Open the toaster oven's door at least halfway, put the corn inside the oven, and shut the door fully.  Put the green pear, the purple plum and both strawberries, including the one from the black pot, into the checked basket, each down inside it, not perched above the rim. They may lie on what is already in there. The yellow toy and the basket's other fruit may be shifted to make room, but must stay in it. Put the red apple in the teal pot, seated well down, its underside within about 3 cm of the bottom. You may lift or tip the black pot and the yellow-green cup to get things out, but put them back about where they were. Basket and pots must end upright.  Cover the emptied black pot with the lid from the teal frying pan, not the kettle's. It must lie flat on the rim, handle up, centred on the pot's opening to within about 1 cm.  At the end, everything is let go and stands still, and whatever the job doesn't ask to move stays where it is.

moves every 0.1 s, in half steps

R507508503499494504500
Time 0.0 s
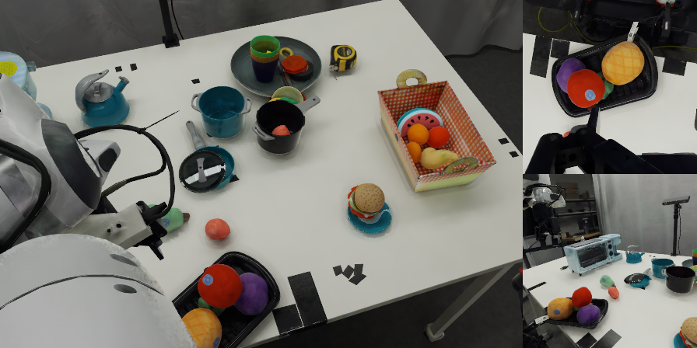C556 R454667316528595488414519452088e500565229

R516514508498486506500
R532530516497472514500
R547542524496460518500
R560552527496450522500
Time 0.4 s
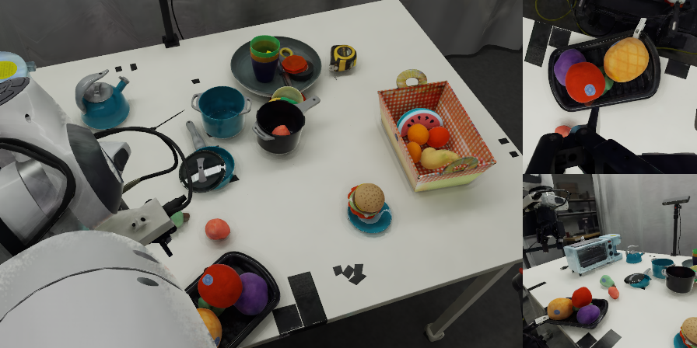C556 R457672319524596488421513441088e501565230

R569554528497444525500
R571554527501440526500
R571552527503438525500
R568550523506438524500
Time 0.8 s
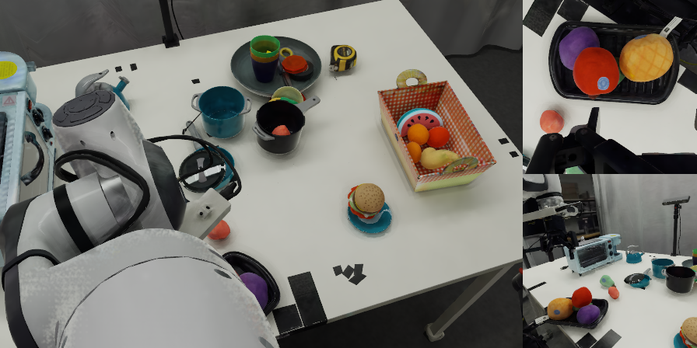C556 R467681324514599491439502421088e503565230

R566548523507438522500
R559542520507444520500
R554538520509448516500
R543530516508454514500
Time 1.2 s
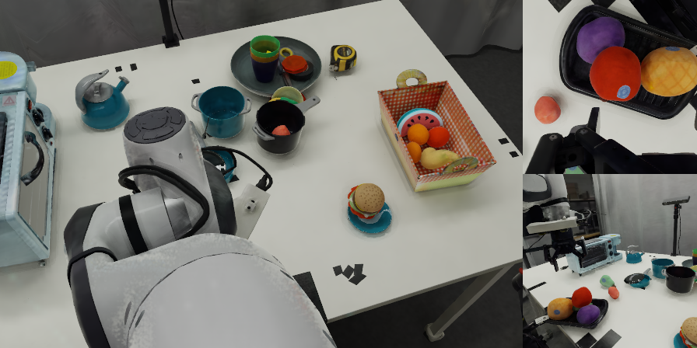C556 R476688328505600496462498408088e506565231

R536526513508460512500
R526520512507468509500
R520516510506476507500
R510510508505484504500
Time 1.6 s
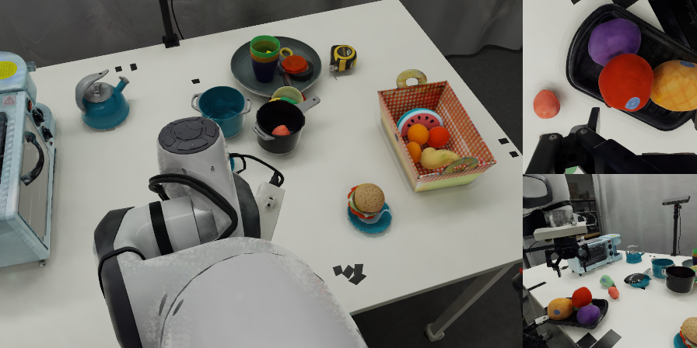C556 R480691329501600498475498403088e508565231

R504506506504488501500
R502502505504492501500
R500502504504494501500
R502502505504496501500
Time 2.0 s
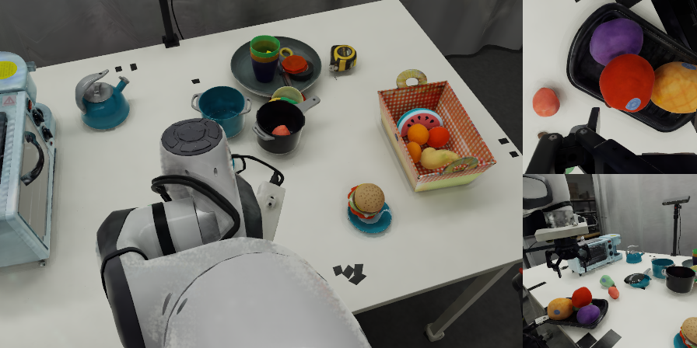C556 R480692329501600498478499403088e508565232

R502502505
R503502503
hold
hold
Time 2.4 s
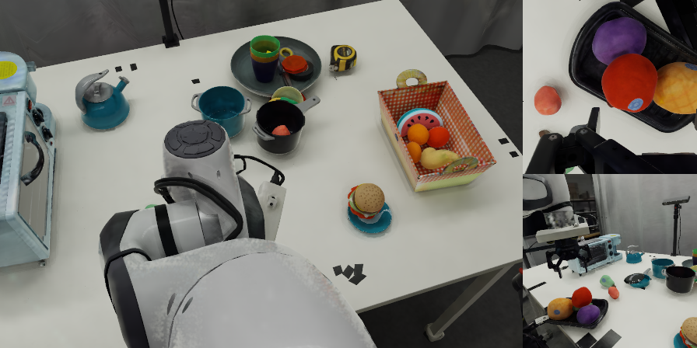C556 R480692330500600500479500402088e509565232

hold
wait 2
R500506500500508500500
R502516501500514500500
R502534501500530500500
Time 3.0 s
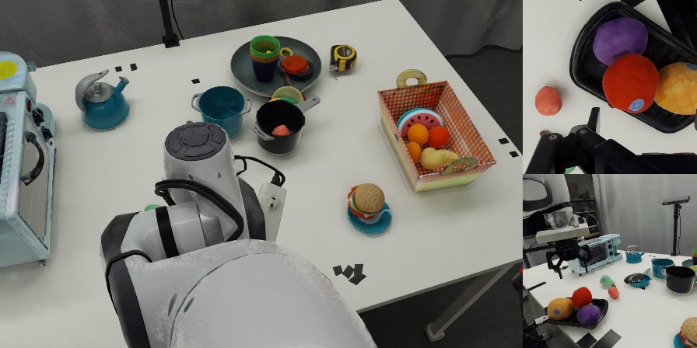C556 R480693330500600500477500403088e508565232

R503550503498544499500
R502564505498552499500
R504572506498554499500
R502576505496544499500
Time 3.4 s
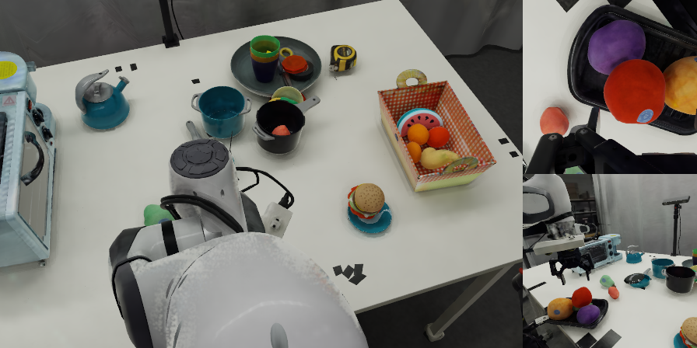C556 R481701330501600501458501409088e506565238

R499572504496532499500
R497562503496524500500
R494554504497518501500
R495544502497514501500
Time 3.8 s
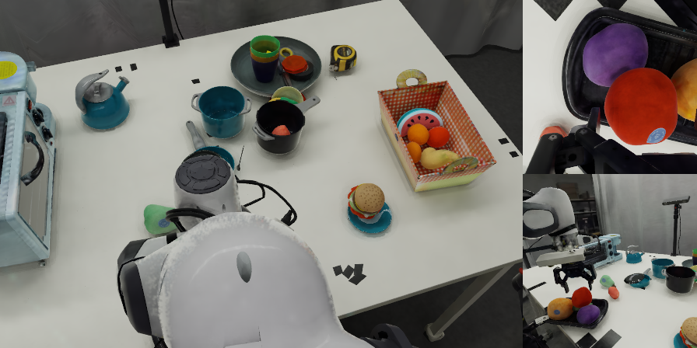C556 R482709330501600500451501413088e503565246

R495536502497512501500
R494530500497510501500
R493526502499510502500
R491526501499510502500
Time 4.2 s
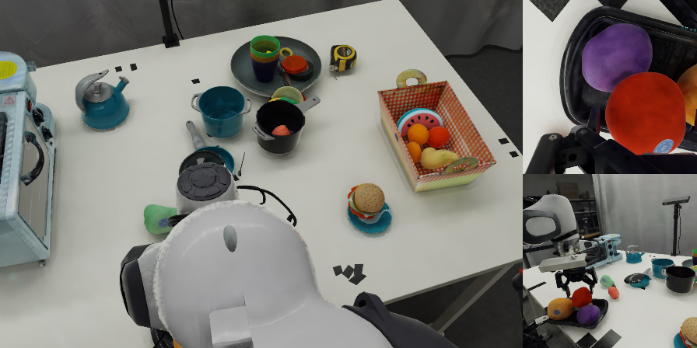C556 R482713331502600501451501413088e501566250

R492526499497510501500
R493524497497510501500
R492518499497510503500
R492512499497510503500
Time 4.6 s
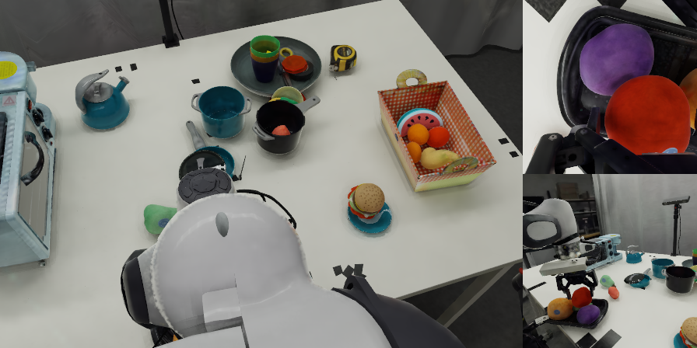C556 R482716330502600500450501413088e500566253

R492508499497508503500
R491506501499508502500
R491504501499506502460
R495504502499506502460
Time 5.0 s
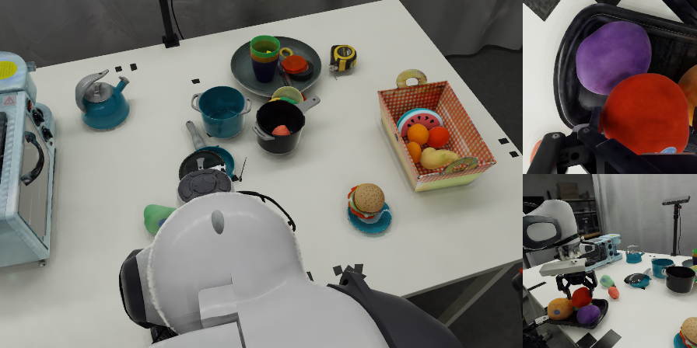C556 R481716330501600500449500414080e499566253

R497504501497506501460
R501502503498504499460
R501502503498502499460
R501500503500500500460
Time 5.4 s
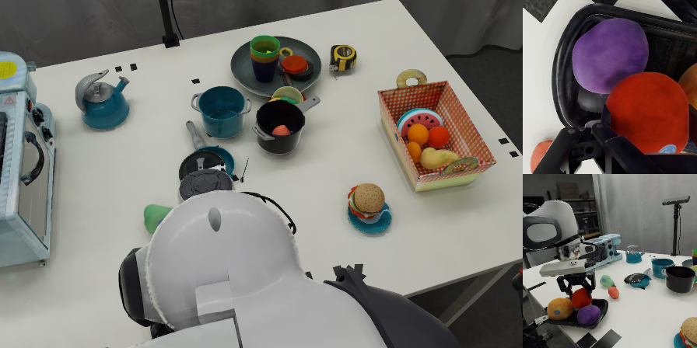C556 R481717330500600500447500415068e499566254

R499500502500500500460
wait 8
R500480500
R500462500
R499420502
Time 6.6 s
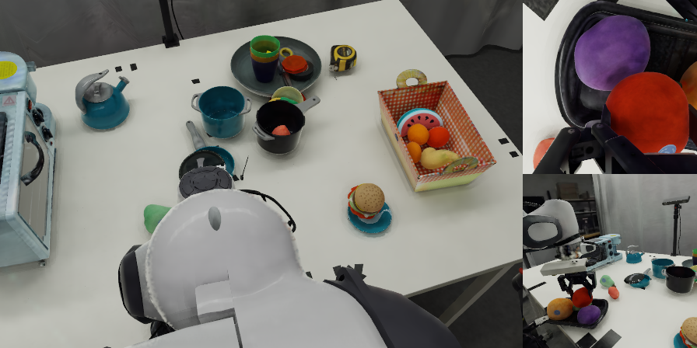C556 R481715331500600500447500415068e499566253

R500380504
R500364539504492500490
R503364572509486499490
R505406607511478498490
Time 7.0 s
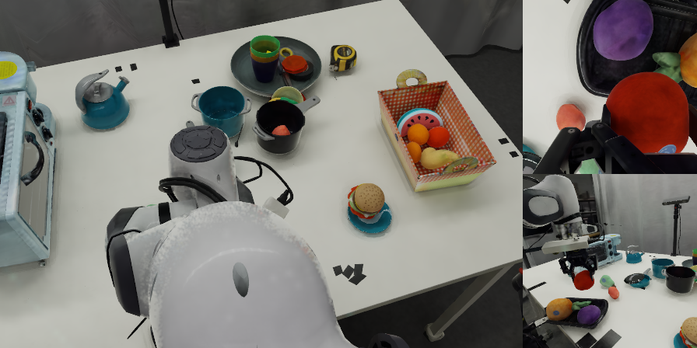C556 R478698339498600503449501414068e502565245

R508450633512470496490
R510488649511468493490
R510512662509466493490
R507524676509466493490
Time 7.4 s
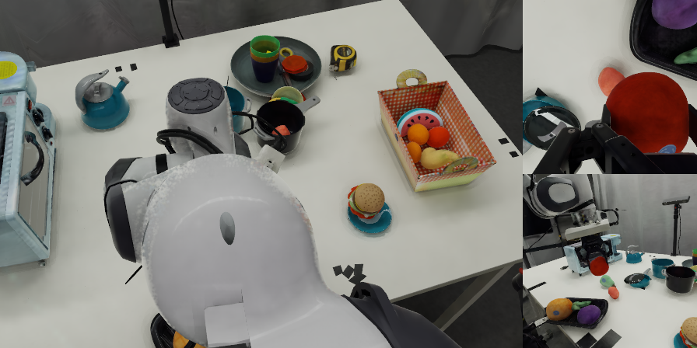C556 R477692359498599510460509409068e500567253

R502526682511466493490
R500526686513466494490
R500522686513466494490
R499518685515466495490
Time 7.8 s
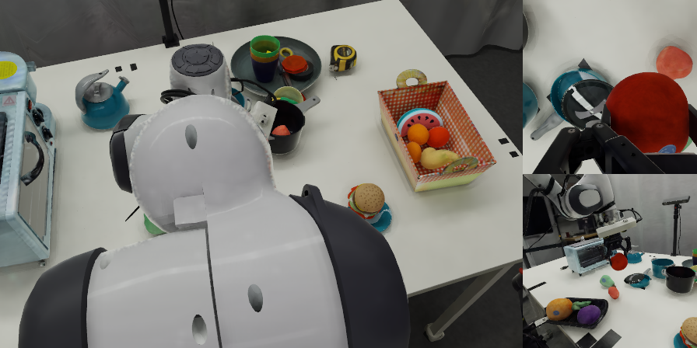C556 R476695383499599516474515405068e493573272

R499516685515466495490
R494514686515468495490
R493514688515468495490
R494514686515468493490
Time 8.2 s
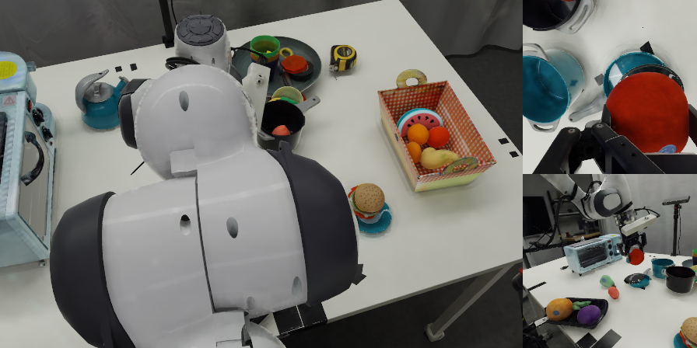C556 R474696408498597524488523403068e490583287

R493514683515466493490
R495514671513468494490
R495512661511470493490
R497510640509474493490
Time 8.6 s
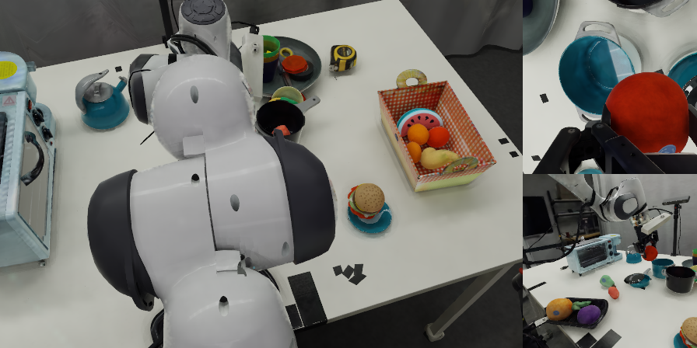C556 R473698431496595531501531405068e489596301

R498508623507476492490
R499504598505480493490
R502502580505484493490
R506500553503488493490
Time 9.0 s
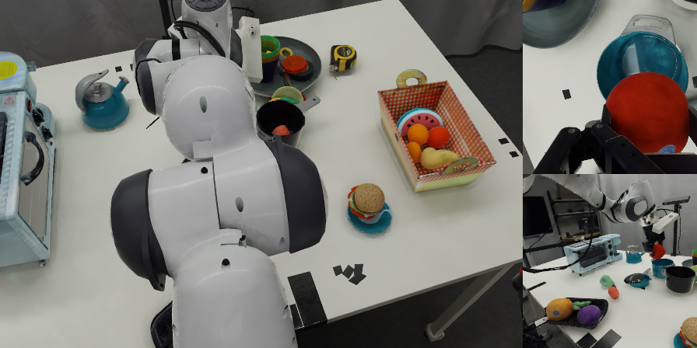C556 R471699444495594534507534406068e489607309

R507498533500490494490
R508496518500490494490
R509494510500492494490
R511494506500492494490
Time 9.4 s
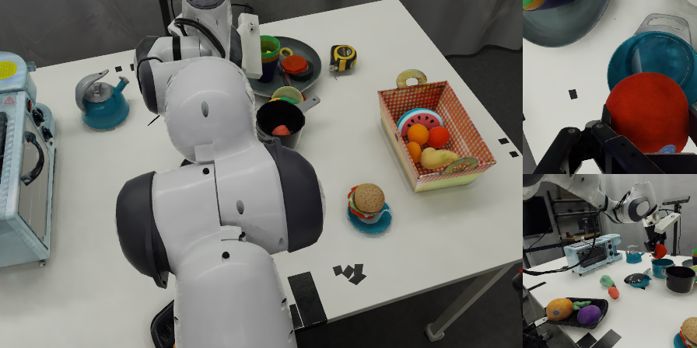C556 R471700447495594534508535407068e489610310

R511494504498492493490
R510496502498494495490
R507498503500496496490
R504500501
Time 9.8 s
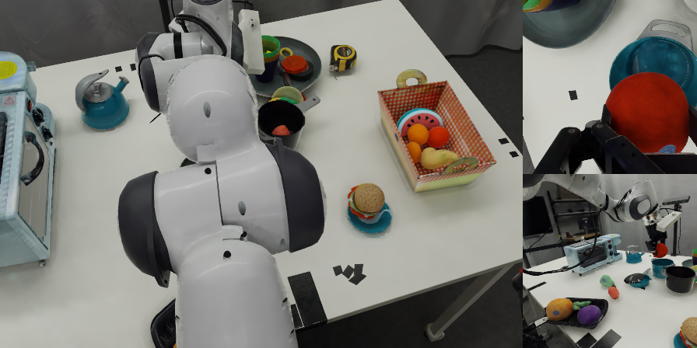C556 R472699447496594534512534407068e490611311

hold
hold
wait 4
R505506508
R510516519
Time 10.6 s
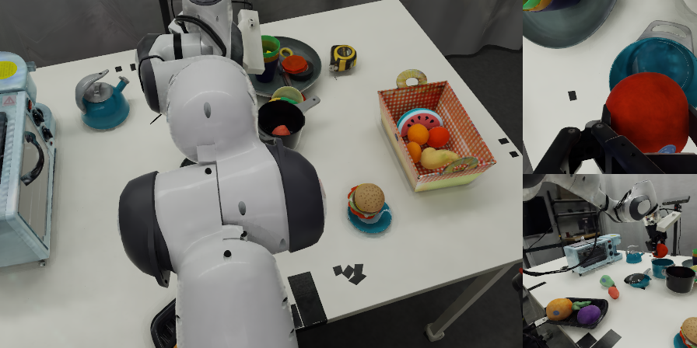C556 R472699447497594534512534407068e490611311

R512534524
R514552525
R508564518
R503564514
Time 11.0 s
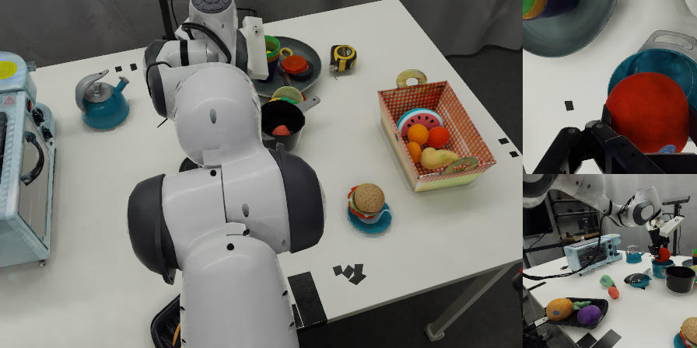C556 R475706449497594533512533406068e490616313

R500550513
R497538514
R497530514
R498524512
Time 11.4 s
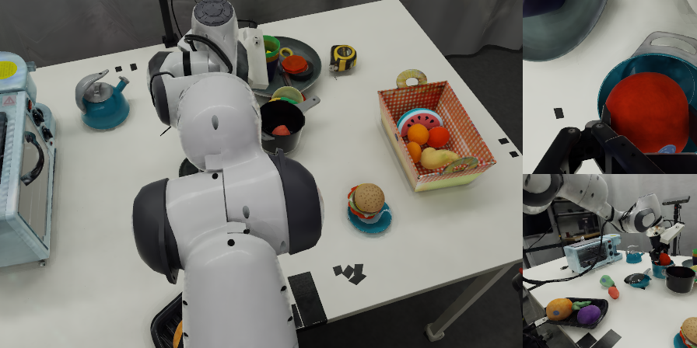C556 R475713449497595532512532406068e490621315

R498520512
R498518510
R498518510
R498518510
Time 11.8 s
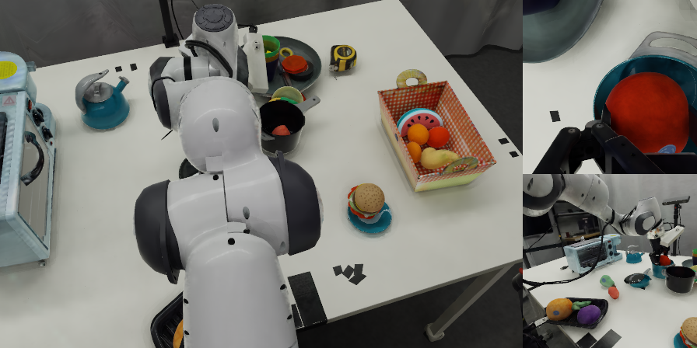C556 R475716449497595532512532406068e490622315

R498518510
R498512510
R498506510
R498502510
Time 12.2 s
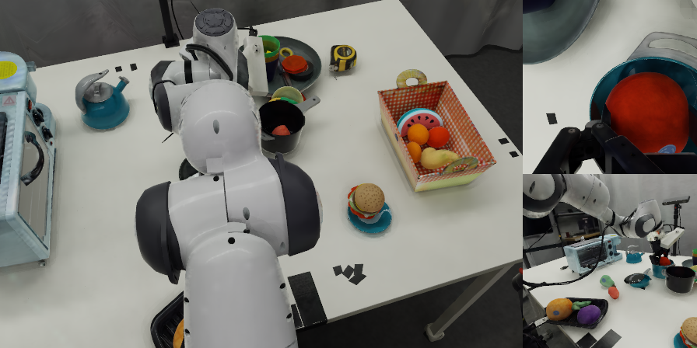C556 R475718450497595532512532406068e490624316

R498500510
R499500508504498501516
R499502504502498501516
R499502502500500500516
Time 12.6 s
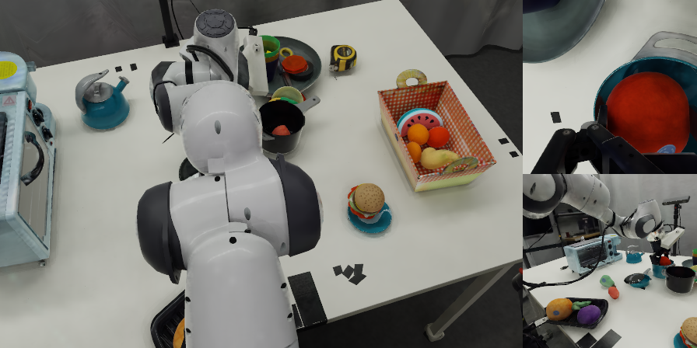C556 R474718451496594534512534407079e491624316

R500500500500500500509
hold
hold
hold
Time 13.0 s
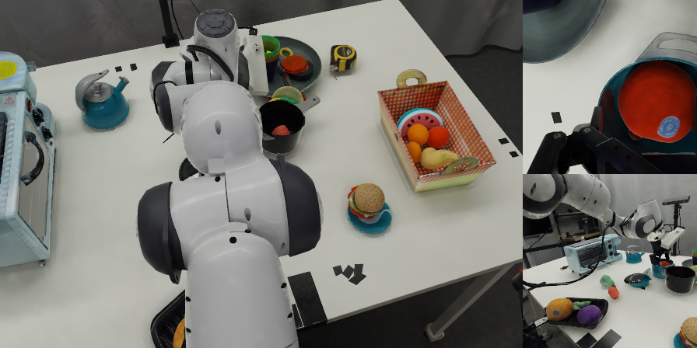C556 R474718451496594534512534407084e491624316

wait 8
R501482498
R501464498
R500422496
R501384492497502501500
R502368456492520505500
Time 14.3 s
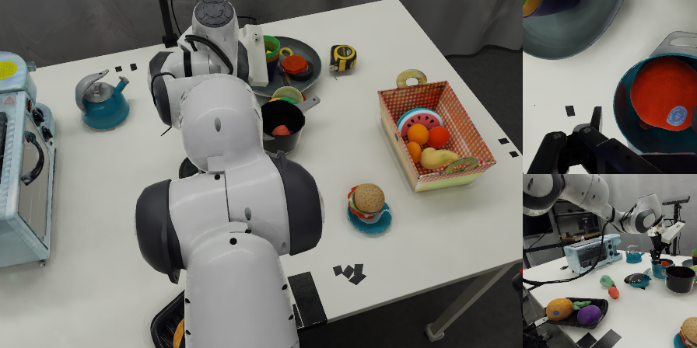C556 R474709453496593536512536408084e491620315

R502368422485536511500
R505412384479554516500
R505454357477564517500
R507492340476570519500
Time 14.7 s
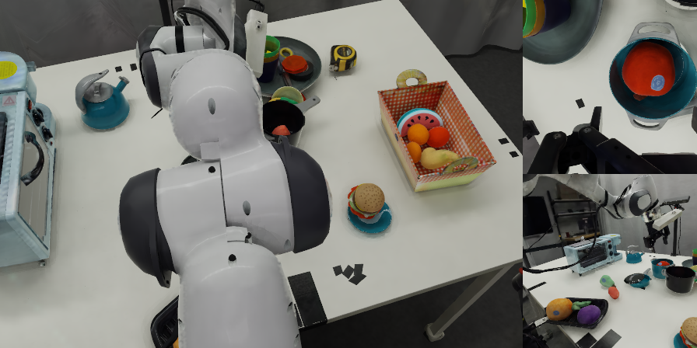C556 R474695444497595531489531406084e490606308

R510512333476574519500
R511516333478576519500
R514514338480578518500
R513508340483578517495
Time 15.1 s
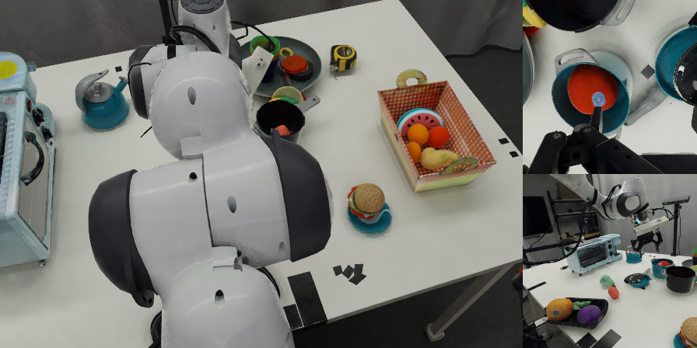C556 R474699425499598521456519412083e489595300

R512506342484578515495
R510504343484580515500
R509504345486580514500
R508504347486580514500
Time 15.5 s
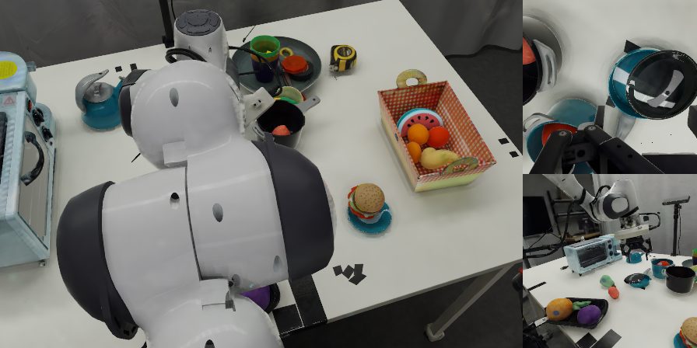C556 R475702406501599513427510433078e487586291

R508504347487580512500
R508504349488580510500
R507504351488580510500
R506502359488576508500
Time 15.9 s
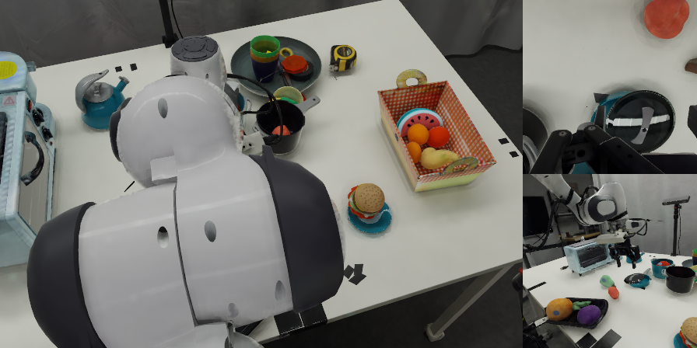C556 R475705388501600506407503463078e488579282

R507500368489572507500
R507498385492564505500
R508498398492556504500
R508496417495546502500
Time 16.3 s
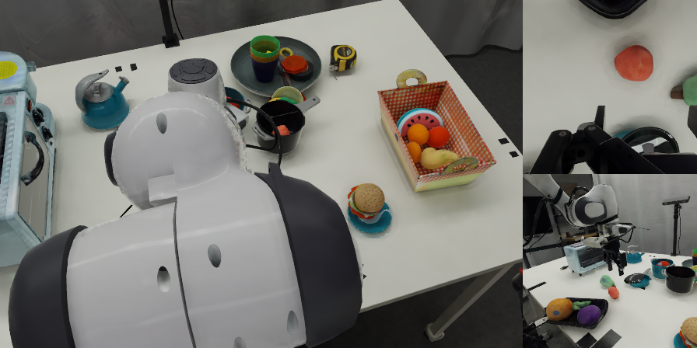C556 R475707374501600500401501490078e489575276

R508494433497538501500
R509492452499526502500
R510490467500518500500
R511490476500512500500
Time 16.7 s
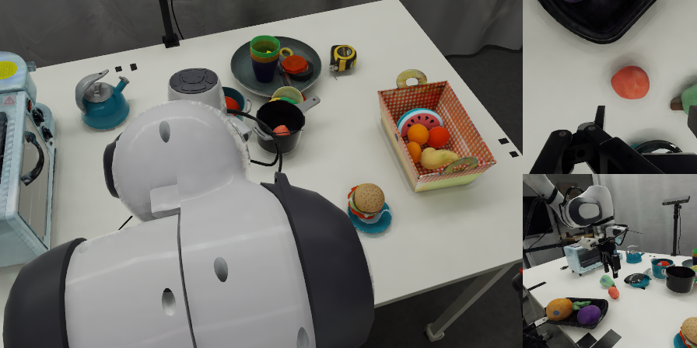C556 R475707369500600499400500499078e490573273

R509490482500510500500
R509492482500510500500
R509492482500510500500
R508492486502506501500
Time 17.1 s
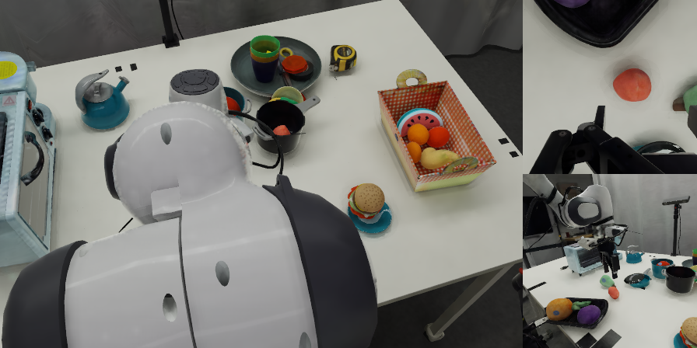C556 R476707368500600498400500502078e490573272

R504492489
R502494494
hold
hold
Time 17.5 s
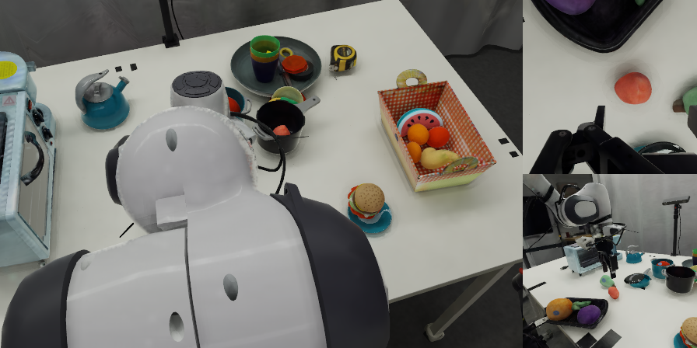C556 R476705366500600499400500503078e491572270

R500502504
R500504504
R500504504
R500504504
R499504502
R499504502
R499504502
R499504502
R499504502
R499504502
R499502504
hold
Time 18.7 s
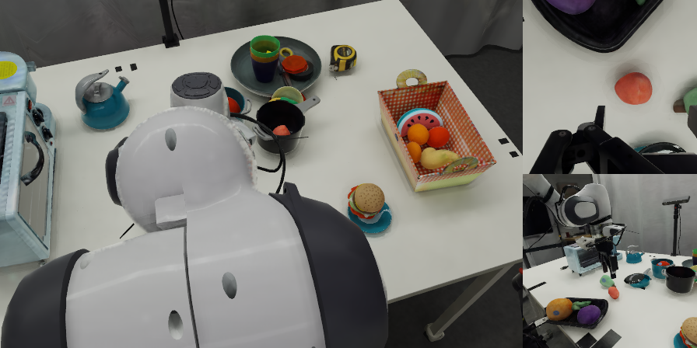C556 R476706366500600499400500503078e491572270

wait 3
R500514504
R500532506
R500560506
R498582506
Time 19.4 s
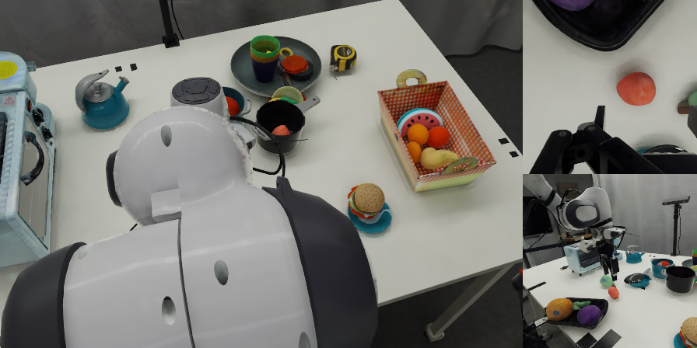C556 R477710367501600500400501503078e490574273

R496574505
R495572502
R496564505
R497554507
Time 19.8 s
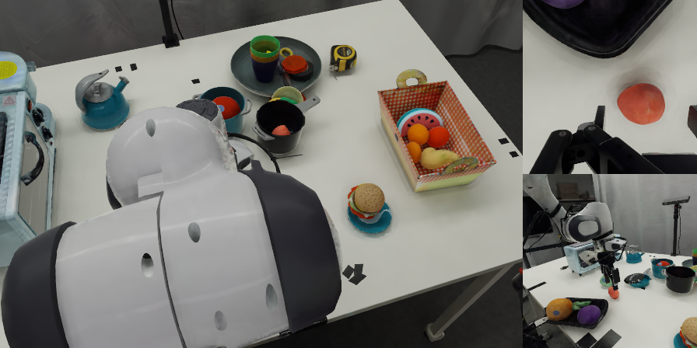C556 R476721367502600500400502503078e486578279

R497546507
R498540506
R498532506
R496526505
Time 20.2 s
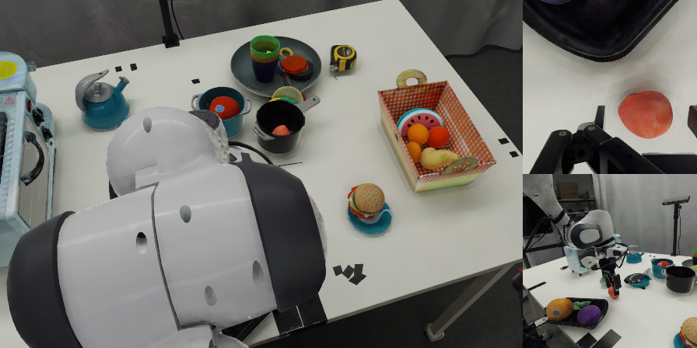C556 R477727367503600500400503503078e484580283

R496524505
R496516505
R497516503
R497516503
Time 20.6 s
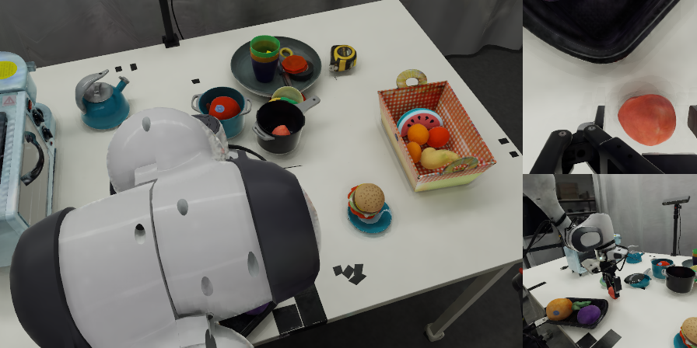C556 R476729367503600500400503503078e483582285

R497518503
R499514504
R499510504
R499506504
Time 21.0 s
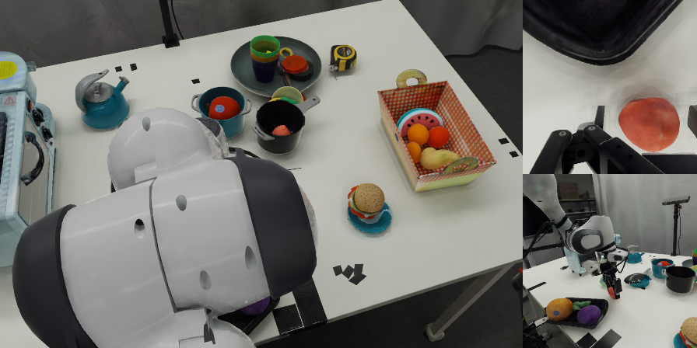C556 R477731367503600499400503503078e483583286

R497502503
R497500503498500506460
R497500501499500504460
R500500500499500502460
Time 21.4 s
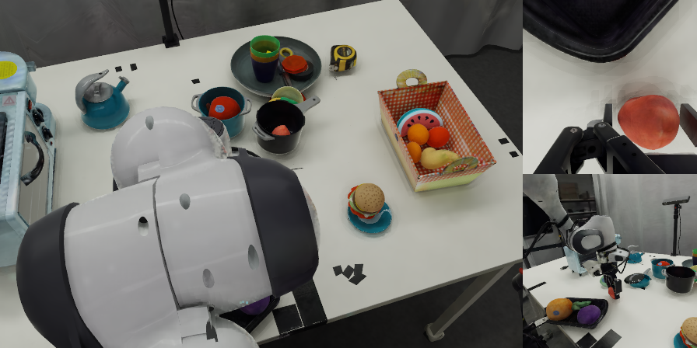C556 R476731368501600500400501503060e484583286

R499502497499500502460
R499502497497500501460
R499500497498500499460
R499500497498500499460
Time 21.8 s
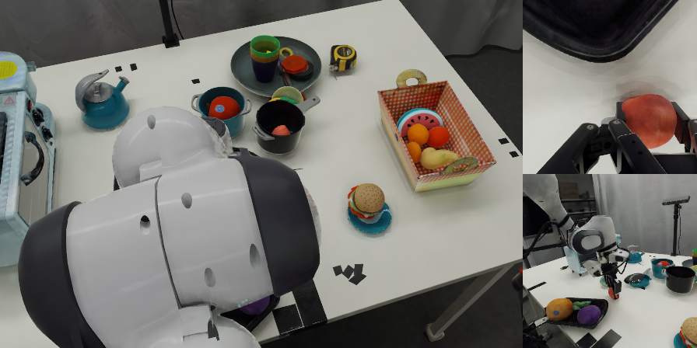C556 R476731368500600499400500503045e484583286

R499500497498500499460
hold
hold
hold
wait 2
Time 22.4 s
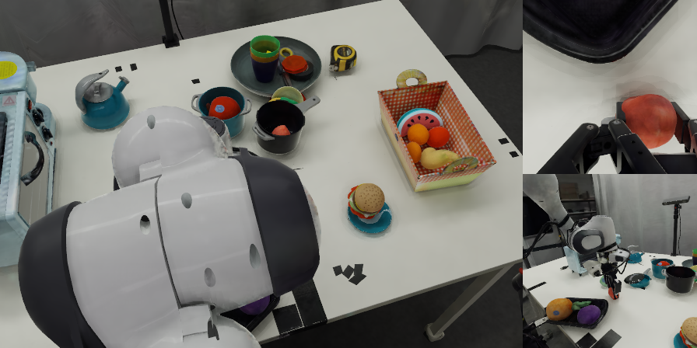C556 R476731367500600499400500503045e484583286

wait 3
R502480501
R502460501
R503416499
R503376497
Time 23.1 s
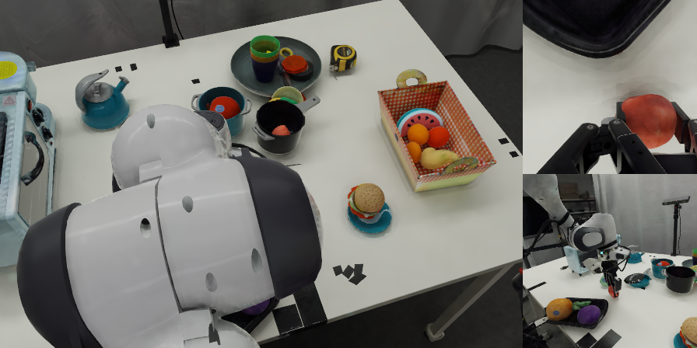C556 R476728368500600498400500502045e485581284

R508338496503504499490
R511318493503506499490
R538328508505516498490
R564344522507524498490
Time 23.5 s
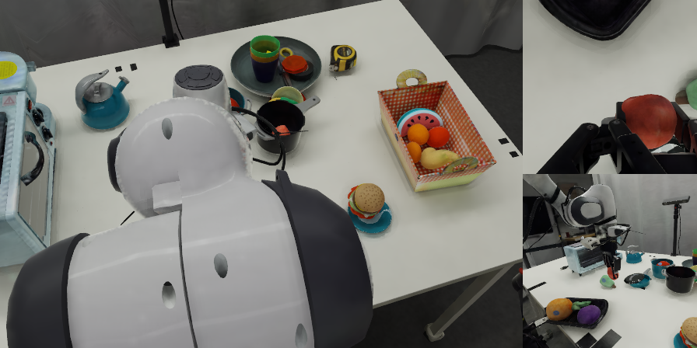C556 R477704371500600499400500505045e491574273

R600396546510536497490
R624440564510544495490
R640478576511548493490
R644500584511550493490
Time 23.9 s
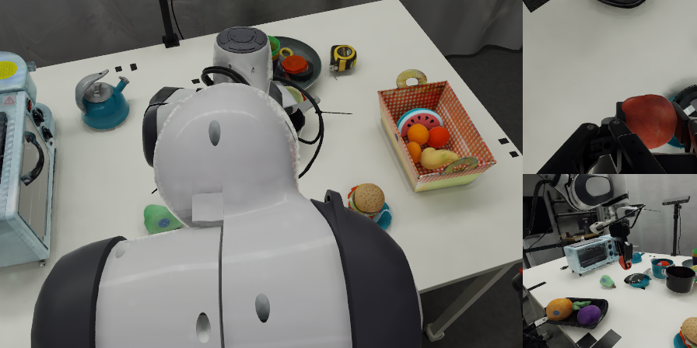C556 R495693379500600504403499525045e496572271

R640510593511552493490
R637516603515552495490
R632516609516552497490
R633516612517552500490
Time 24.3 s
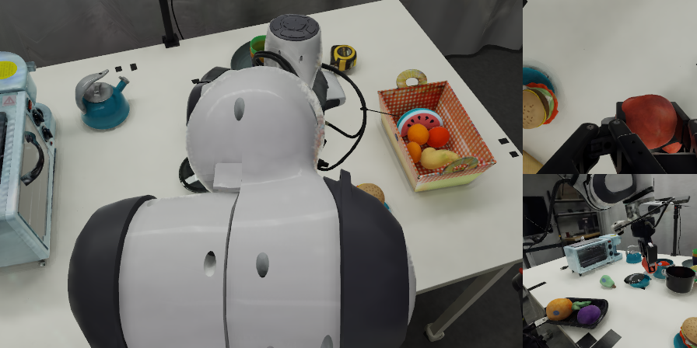C556 R516693391504600509412499548045e497576279

R635516613517554500490
R639514614519554501490
R639514614519552501490
R638512616519552501490
